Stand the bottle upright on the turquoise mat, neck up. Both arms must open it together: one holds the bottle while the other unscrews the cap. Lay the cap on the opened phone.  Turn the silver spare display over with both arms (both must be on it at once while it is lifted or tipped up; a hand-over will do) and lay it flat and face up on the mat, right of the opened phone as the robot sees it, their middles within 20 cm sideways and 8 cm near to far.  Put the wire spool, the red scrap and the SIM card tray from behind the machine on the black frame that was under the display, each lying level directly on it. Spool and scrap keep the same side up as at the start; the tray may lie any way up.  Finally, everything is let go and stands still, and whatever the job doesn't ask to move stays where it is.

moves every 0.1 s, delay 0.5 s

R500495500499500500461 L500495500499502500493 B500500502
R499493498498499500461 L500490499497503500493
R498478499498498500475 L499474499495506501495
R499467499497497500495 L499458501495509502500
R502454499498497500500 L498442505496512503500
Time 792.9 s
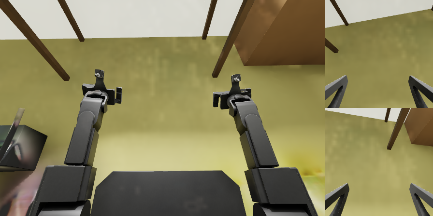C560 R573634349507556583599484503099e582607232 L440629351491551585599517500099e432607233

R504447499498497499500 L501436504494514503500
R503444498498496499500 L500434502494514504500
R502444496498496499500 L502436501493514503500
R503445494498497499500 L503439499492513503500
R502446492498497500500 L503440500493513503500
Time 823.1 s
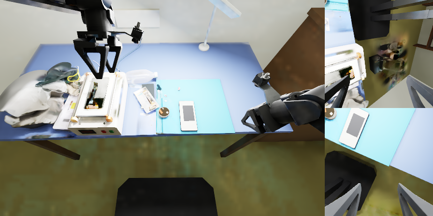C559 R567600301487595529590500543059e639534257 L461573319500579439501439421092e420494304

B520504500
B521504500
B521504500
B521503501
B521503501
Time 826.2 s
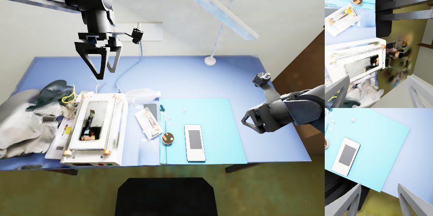C559 R570600298487595529590500543059e642535254 L464575320500584445500445416092e423496302

L514532518510499499500
L512533516509498500500
L512533515510498500500e502530503
L512533516510499499500e500532502
L514534512508498497500
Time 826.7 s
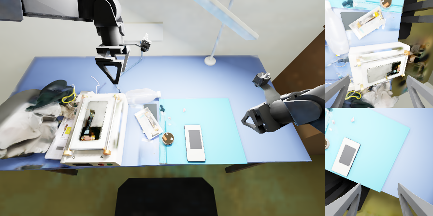C559 R570600298487595529590500543059e642535254 L468589329499592461503461408092e423505304

L509535513509498500500
L511533511508499500500
L511531509507499500500
L507524504504499500500
L505519502502499499500
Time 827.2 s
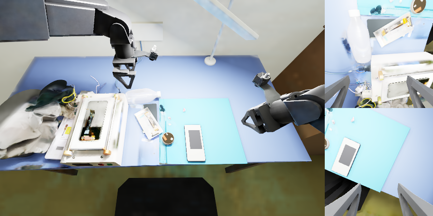C559 R570600298487595529590500543059e642535254 L472606340499599483506483402092e425517306

L505518504503499500500
L505519503
L506518499501500500500
L503515501e503515499
L502512499e501513499
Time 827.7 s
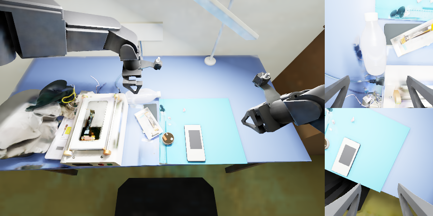C559 R570600298487595529590500543059e642535254 L475617345499600496507496400092e428524307

L503513499500499499500
L503512499
L504512498
L504512498
L502509498
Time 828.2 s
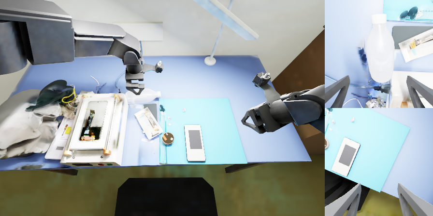C559 R570600298487595529590500543059e642535254 L476622347499600499508499400092e430528308

L501507497
L502506497
L502506497
L502506497
L502506497
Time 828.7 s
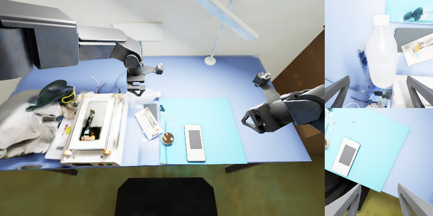C559 R570600298487595529590500543059e642535254 L476625348499600501508501400092e431531307

L502504497
hold
hold
hold
hold
hold
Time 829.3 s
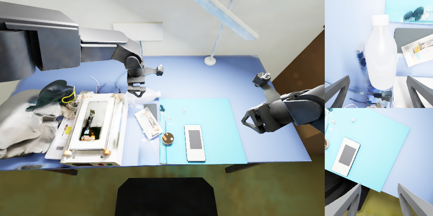C559 R570600298487595529590500543059e642535254 L476627347499600500508500400092e432532308

L500503499
L500506498
L499514497500498500500
L499519497
L498521497
L498519498499498501500
L497515499
L497511499
